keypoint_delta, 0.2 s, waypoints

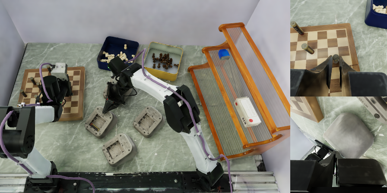R -129 887 461, -58 79 -19, 81 57 -9, 0. L -312 889 597, 2 35 94, 100 -1 -2, 14. Camera 968, 4 86 51, 100 -5 0

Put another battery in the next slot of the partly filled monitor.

R513521501508507501509506501 L500496497486509496513509495
